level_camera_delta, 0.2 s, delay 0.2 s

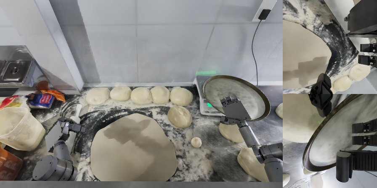R 538 684 488, 46 82 35, -28 50 -82, 65, tips -59 -54 144, -76 -128 142, -53 -148 141, -6 -90 64. L -342 640 349, 57 73 38, -81 42 42, 89, tips -60 65 141, -77 162 130, -57 191 129, -12 105 30. Base. Camera 803, -1 73 69, 100 1 0

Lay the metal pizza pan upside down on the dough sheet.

R523501497500497499501t500500500i500500500m500500500 L511494500509506491496t500503499i503495500m503495501r500500500 B500500500
